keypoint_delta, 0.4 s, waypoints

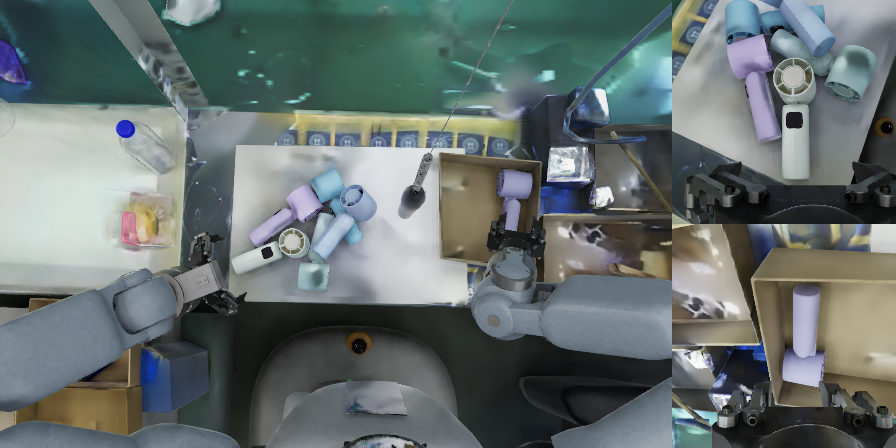R 320 1153 175, 30 78 55, -95 22 20, 44. L -193 1185 92, 29 92 26, 37 14 -92, 103. Camera 1285, -1 99 14, 100 1 0

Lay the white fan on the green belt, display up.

R500500500504499499496502501 L507534510482494543517507457
